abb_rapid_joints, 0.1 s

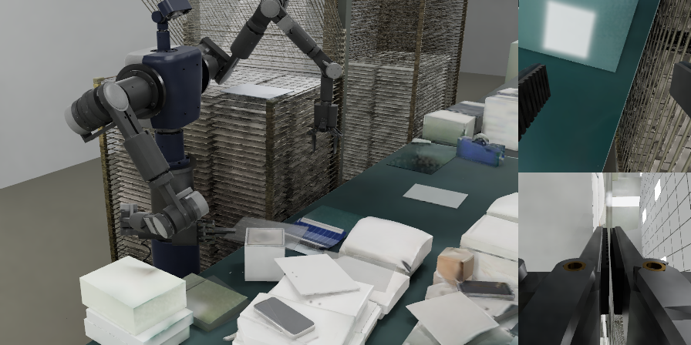R joints -60 90 -54 -96 -61 120 21, 292 -148 138, 94 34 0, 0 0 100, 2. L joints -52 100 109 -103 151 46 121, 461 408 260, 1 -2 -100, -100 2 -1, 75. Camera 943 -1677 951, -32 88 -34, 94 34 0
T_ROB_R: MoveAbsJ [-59.8,89.7,-53.5,-96.2,-60.7,120.1,21.2], vmax, fine, tool0;
T_ROB_R: g_MoveTo 2.0;
T_ROB_L: MoveAbsJ [-52.4,99.7,108.6,-103.4,151.4,45.7,121.4], vmax, fine, tool0;
T_ROB_L: g_MoveTo 74.8;

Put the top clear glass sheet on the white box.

T_ROB_R: MoveAbsJ [-59.8,89.8,-53.7,-95.9,-60.7,120.0,21.4], vmax, fine, tool0;
T_ROB_R: g_MoveTo 0.0;
